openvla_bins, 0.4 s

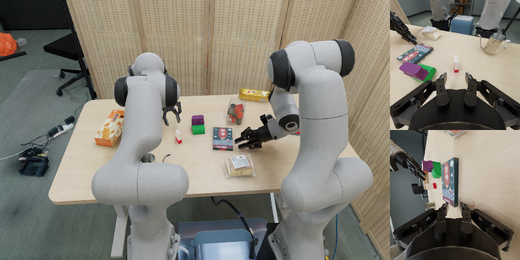R 215 64 1247, -84 37 41, 55 64 54, 33. L -112 -43 1310, 32 94 -7, -90 28 -32, 50. Camera 927, 0 -74 -68

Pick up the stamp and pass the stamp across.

128 128 128 128 128 128 99 137 154 127 129 126 127 134
